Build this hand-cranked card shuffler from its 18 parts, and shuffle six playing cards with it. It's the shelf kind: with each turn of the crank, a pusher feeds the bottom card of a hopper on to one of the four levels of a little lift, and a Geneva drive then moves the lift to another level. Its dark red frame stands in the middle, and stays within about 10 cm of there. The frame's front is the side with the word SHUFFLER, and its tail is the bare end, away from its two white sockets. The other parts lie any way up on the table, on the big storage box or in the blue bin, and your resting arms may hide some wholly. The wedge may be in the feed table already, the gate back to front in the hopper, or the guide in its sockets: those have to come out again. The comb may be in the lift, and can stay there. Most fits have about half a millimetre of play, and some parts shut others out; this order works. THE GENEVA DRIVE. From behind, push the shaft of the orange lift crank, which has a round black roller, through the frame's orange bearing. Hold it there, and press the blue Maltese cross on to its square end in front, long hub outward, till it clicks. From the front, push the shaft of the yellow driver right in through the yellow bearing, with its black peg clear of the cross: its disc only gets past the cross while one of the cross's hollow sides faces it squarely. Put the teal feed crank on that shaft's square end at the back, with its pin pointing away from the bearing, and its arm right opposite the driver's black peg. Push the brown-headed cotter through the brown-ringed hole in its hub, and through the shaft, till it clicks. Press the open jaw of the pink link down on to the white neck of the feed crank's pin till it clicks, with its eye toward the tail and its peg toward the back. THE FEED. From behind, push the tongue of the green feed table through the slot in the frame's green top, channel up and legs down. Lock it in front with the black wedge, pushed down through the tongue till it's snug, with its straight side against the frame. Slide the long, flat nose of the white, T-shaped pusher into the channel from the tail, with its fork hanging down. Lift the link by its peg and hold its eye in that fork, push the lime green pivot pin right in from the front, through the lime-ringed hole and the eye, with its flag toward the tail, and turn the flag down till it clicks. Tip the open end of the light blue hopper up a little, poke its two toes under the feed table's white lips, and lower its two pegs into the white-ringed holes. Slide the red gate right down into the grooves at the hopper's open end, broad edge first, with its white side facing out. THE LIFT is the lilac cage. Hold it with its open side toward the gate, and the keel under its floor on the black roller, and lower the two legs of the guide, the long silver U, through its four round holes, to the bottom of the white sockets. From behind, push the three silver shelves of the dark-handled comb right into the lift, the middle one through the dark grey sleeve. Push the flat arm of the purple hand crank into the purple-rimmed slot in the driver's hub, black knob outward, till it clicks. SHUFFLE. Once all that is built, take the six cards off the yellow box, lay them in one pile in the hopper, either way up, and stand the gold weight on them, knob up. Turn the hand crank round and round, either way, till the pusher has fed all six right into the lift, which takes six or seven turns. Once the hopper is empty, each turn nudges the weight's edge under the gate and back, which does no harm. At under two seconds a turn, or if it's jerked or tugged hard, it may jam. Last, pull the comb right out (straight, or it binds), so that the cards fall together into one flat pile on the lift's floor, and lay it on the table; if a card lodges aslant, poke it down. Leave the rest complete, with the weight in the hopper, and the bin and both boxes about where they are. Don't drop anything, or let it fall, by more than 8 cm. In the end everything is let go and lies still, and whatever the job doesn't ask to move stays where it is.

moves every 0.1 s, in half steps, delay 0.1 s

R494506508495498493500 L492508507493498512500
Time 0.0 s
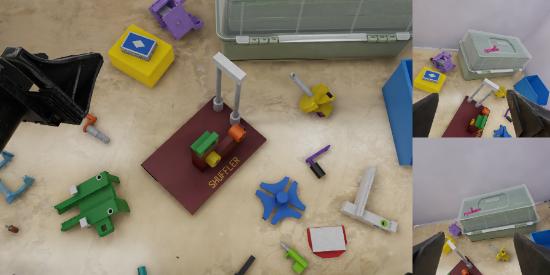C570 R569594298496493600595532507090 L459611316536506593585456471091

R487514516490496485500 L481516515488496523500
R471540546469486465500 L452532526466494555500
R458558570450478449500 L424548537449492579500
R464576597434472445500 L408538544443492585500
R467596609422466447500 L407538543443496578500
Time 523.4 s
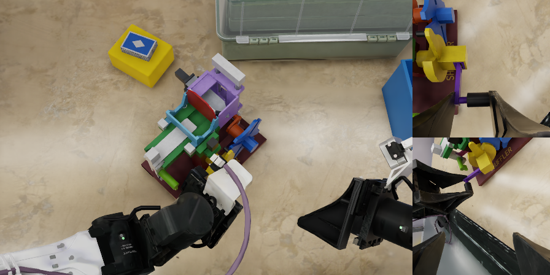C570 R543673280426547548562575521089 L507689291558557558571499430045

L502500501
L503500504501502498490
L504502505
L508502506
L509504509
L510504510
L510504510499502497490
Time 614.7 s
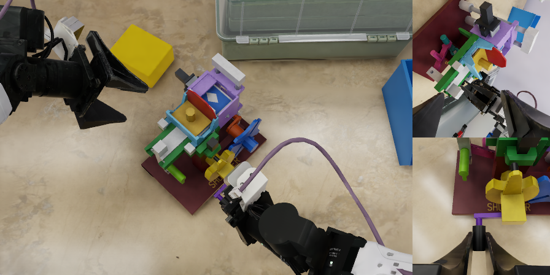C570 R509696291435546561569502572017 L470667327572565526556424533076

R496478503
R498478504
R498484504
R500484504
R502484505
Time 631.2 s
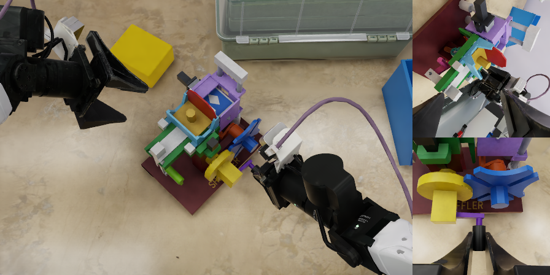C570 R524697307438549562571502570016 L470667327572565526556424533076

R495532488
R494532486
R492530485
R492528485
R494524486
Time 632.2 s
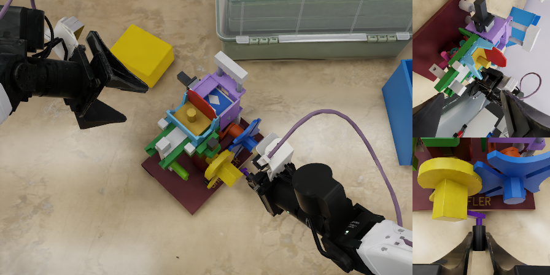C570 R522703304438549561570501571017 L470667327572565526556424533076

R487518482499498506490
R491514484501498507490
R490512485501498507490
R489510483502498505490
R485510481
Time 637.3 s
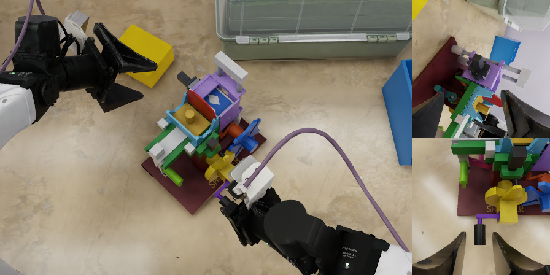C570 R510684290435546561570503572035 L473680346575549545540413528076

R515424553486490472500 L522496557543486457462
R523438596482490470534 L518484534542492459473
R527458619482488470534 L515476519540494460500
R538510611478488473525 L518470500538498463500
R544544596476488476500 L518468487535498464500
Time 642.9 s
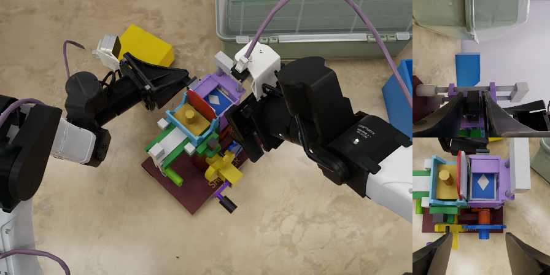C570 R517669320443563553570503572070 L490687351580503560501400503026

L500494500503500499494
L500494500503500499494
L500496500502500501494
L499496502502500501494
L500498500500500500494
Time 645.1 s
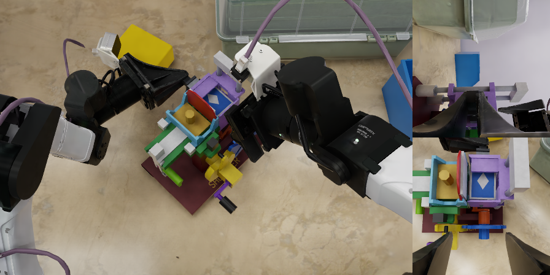C570 R517669320443563553570503572070 L490686352580502560501400503014

L472500526
L469498529501494498500
L464498533501492498500
L463498535501490498500
L466500534501492498500
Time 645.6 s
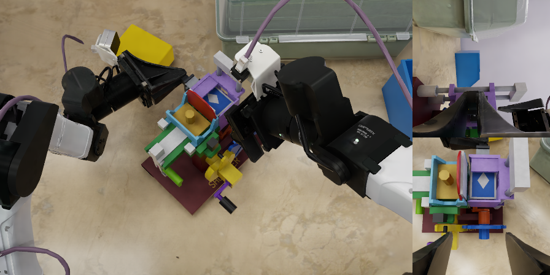C570 R517669320443563553570503572070 L488686353581502558501400502014

L472502528498494499500
L475502525
L474502527498494499500
L474502527498494499500
L472502526498494499500
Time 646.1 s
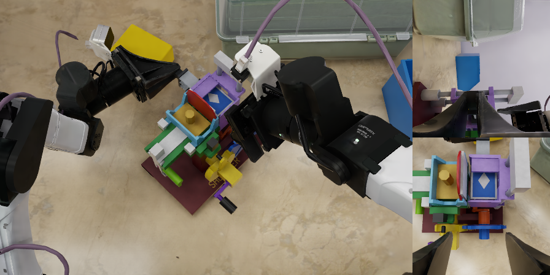C570 R517669320443563553570503572070 L486686355581502559501400502014

L472502526498494499500
L472502526
L472502526
L472502528498494499500
L472502528498494499500
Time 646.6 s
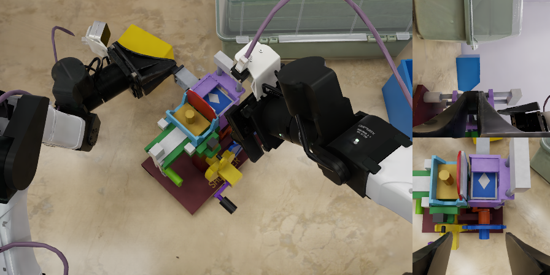C570 R517669320443563553570503572070 L484686358581502559501400502014

L472502526
L472502526
L472504526
L473504524
L471504525
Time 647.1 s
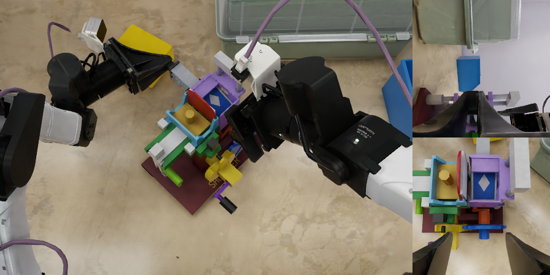C570 R517669320443563553570503572070 L482686360581502559502400501014

L470504527496496498500
L472504526
L471504525496496498500
L472504523495496497500
L473506522495496497500
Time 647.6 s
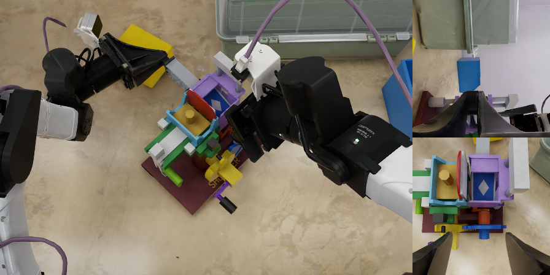C570 R517669320443563553570503572070 L480685362581501559502400500014

L472506523495496497500
L472506523495496497500
L473506522495496497500
L472506523494496499500
L475506521494496499500
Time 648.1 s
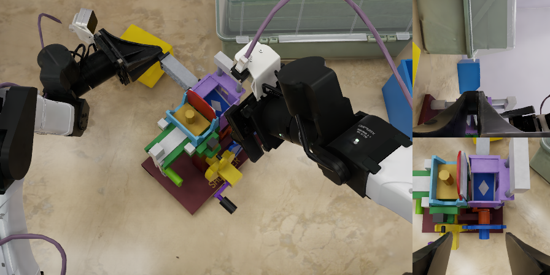C570 R517669320443563553570503572070 L477685365581501559501400500014

L479506518494498499500
L476506519495498497500
L475506521
L475506521495498497500
L476506519494498499500
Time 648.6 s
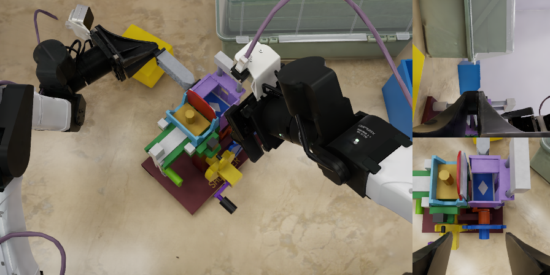C570 R517669320443563553570503572070 L475685367581501559501400500014

L476506519494498499500
L477506517494498499500
L478508516495496497500
L482510513492498498500
L487516507492500498500
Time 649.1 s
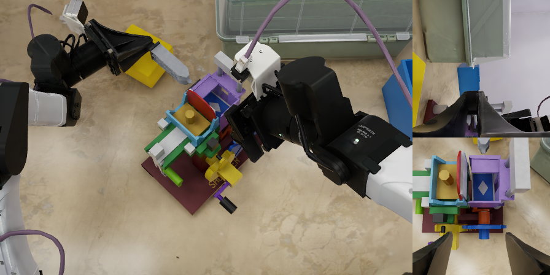C570 R517669320443563553570503572070 L472684370580500560501400499014

L490516506494500499500
L489520503492500498500
L489520503491500500500
L489518503494500499500
L489518503494498499500
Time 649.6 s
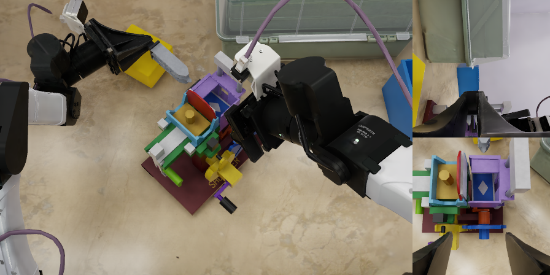C570 R517669320443563553570503572070 L472684370580500560501400500014

L489516503494498499500
L495512502
L498504499
hold
hold
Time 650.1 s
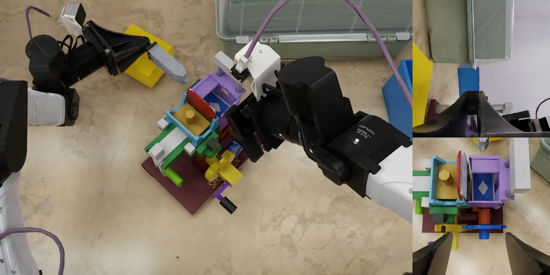C570 R517669320443563553570503572070 L471686370580501560500400502014

L491502500495498502490
L483504502489496503490
L449516502466486509490
L420522501444476516490
L398522484425464521490
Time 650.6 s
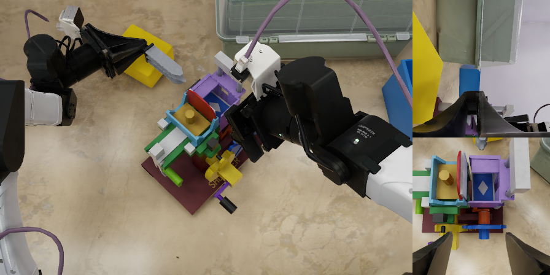C570 R517669320443563553570503572070 L467690371578509562501401513014

L390516469416458526490
L398528437407456530490
L408550413397456531490
L418568382388458536490
L419572362384460538490
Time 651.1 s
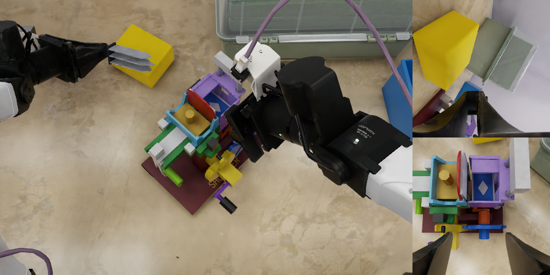C570 R517669320443563553570502572070 L447691366557550565503419559014

L424558349387464542490
L426542341391466544490
L434532352400468544490
L438526365407470543490
L454540391422476536490
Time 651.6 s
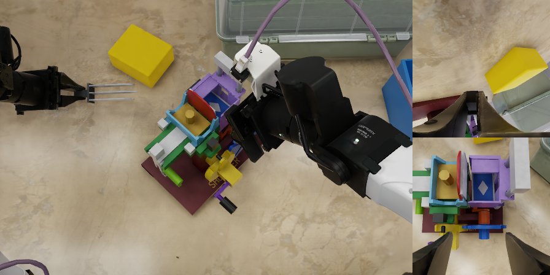C570 R517669320443563553570502572070 L435700345529591530498469595014

L471556410435482529490
L485568431452490518490
L494566447467494512490
L500544462480500508490
L504530468486500506490
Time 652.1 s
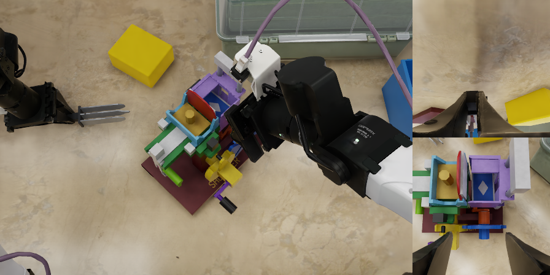C570 R517669320443563553570502572070 L429708336516599506491495599014

L506524472488502505490
L507522474489502503490
L507518474489502503490
L509516475489502503490
L509516475489502503490
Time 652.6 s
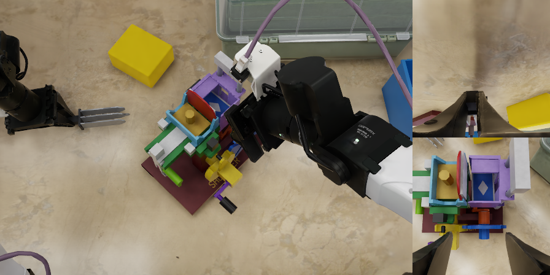C570 R517669320443563553570502572070 L428709335515599505490496599014

L509516475490502502490
L508514477490502502490
L505510482493502501490
L501504489
L500500491
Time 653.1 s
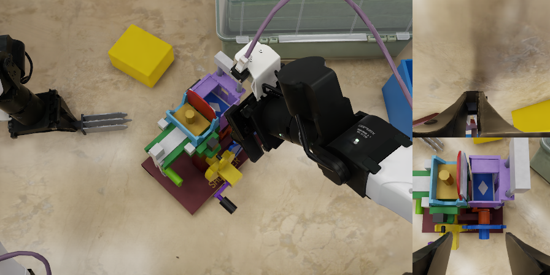C570 R517669320443563553570502572070 L429711333514599502491499600014

L500500496
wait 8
L499502502
L499504502
L499510502
L499516502
L499518502
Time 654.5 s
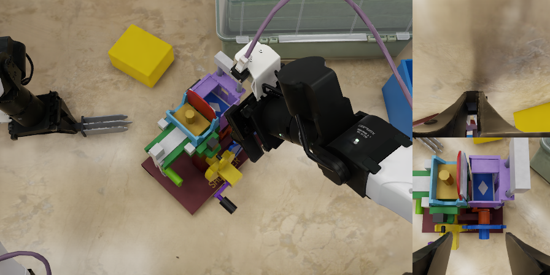C570 R517669320443563553570502572070 L429711332514599501491501600014

L500518504
L499518506
L498516508
L499514506
L498512508
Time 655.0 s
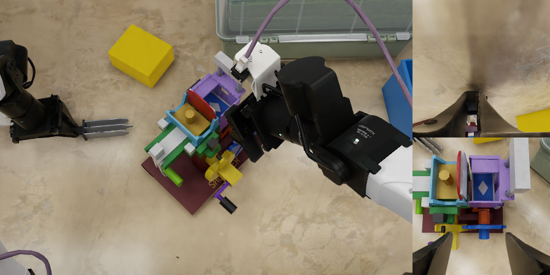C570 R517669320443563553570502572070 L430713331514599499491502600014

L498510508
L498508508
L498508508
L498508508
L498508508
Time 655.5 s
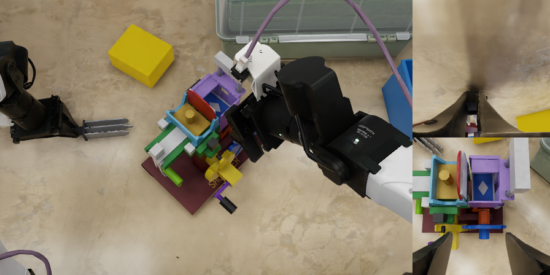C570 R517669320443563553570502572070 L430714331514599500491502600014

L499506506
L498504504
L499504502
L500504500
hold
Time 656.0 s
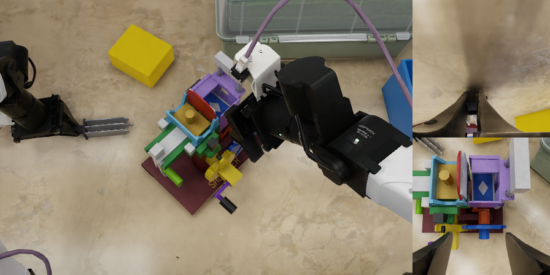C570 R517669320443563553570503572070 L430714332514599501491500600014

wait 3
R510498485495502502500 L499498497
R520496472488504505500 L502494496
R543490428456516522500 L500490496499500497490
R562484388426530540500 L500484496
R568480373415538550500 L500486496
R561484372411542552500 L502486496
R539502392424530541500 L498464490498500499520
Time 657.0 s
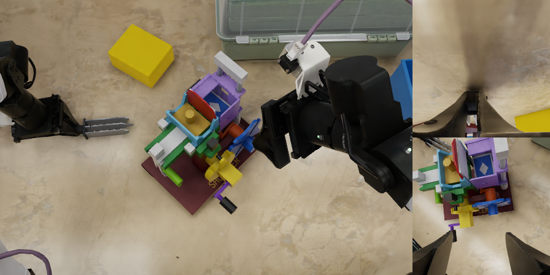C570 R528662311440563549577529557070 L430714332515599501491500600014

R524516413436522531500 L495444484494500499520
R506526438451510519500 L500416487497506496518
R498528453465504511500 L506386494503512495500
R496526466476500507500 L537350499522532484500
R496524473482498504500 L566324495535552473500
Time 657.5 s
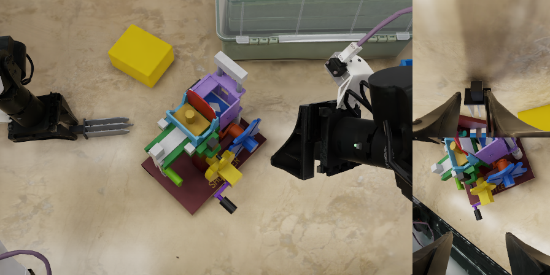C570 R532660301436564542577553536070 L430709331515599498494503600033

R497524476485498503500 L595312478544568464540
R498522478487498502500 L615312466550580461540
R499520481488498501500 L615328455549578463535
R499510488493498501500 L605342447547572466509
R498502495 L576372455537554472505
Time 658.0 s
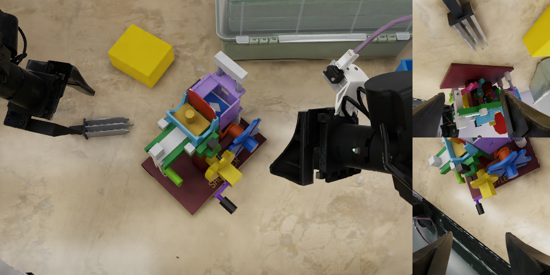C570 R532663298435566538576556532070 L444683329534593512530477593077

L556398464531540480500
L536426476521524486500
L525442484515516490500
L518448487512510490500
L515450490511508492500
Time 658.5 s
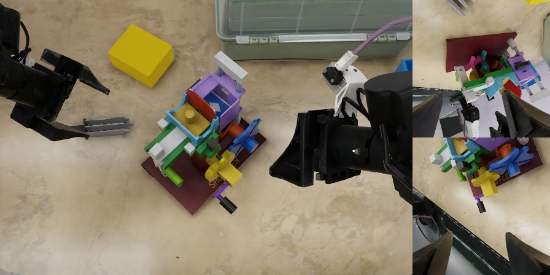C570 R532663298435566536576557532070 L451675325543589515544465583080

L514452491511506492500
L514452491511506492500
L513454493510504494500
L509466496507502495500
L505484496
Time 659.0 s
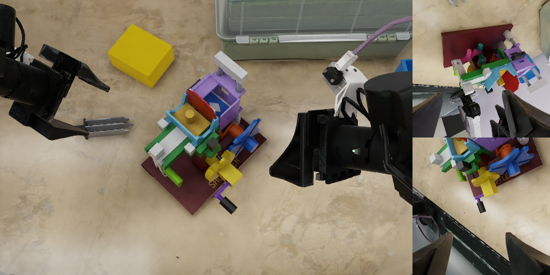C570 R532663298435566536576557532070 L453669324546587518545460580080

L501502498
L498510499
L497510501
L497510501
L497510501
L497510501
L497510501
L497508501
L499508502
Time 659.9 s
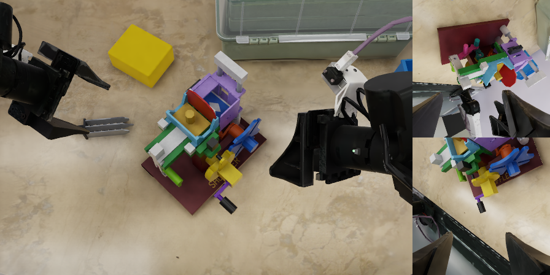C570 R532663298435566536576557532070 L453667324547586519544459579080

L499508502
L498506504
L498506504
L498502504
L498500504
hold
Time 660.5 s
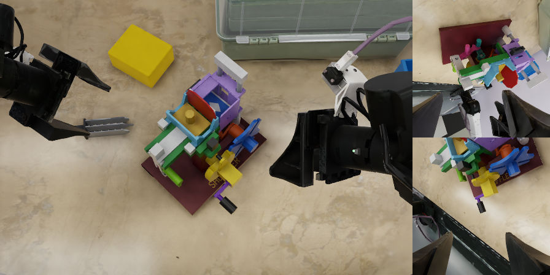C570 R532663298435566536576557532070 L453668323547586517544460580080

hold
hold
hold
hold
hold
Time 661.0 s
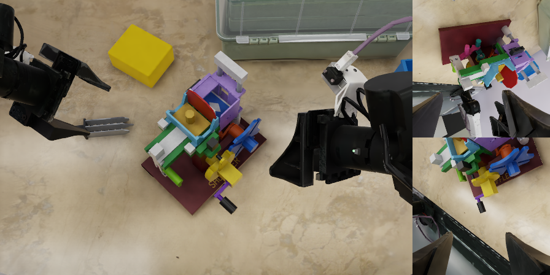C570 R532663298435566536576557532070 L453668323547586518544459580080

hold
hold
hold
hold
hold
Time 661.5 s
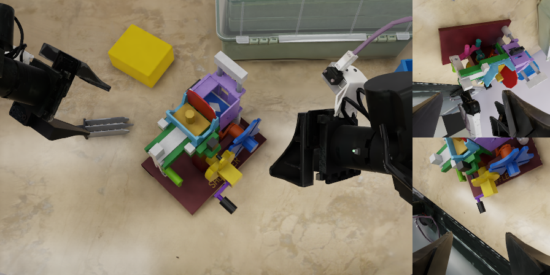C570 R532663298435566537576557532070 L453668323547586518544459580080

done
